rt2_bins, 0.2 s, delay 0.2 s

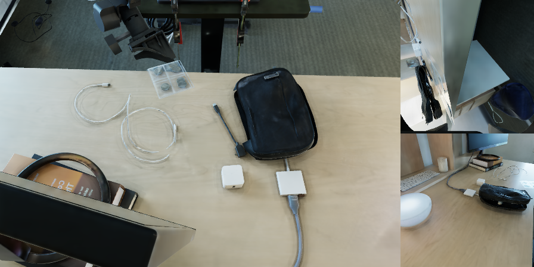R 315 -129 -8, 72 50 -48, -48 -14 -87, 58. Camera 862 -41 565, -46 0 -89, -1 100 0

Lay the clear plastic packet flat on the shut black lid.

0 128 129 127 129 129 129 50
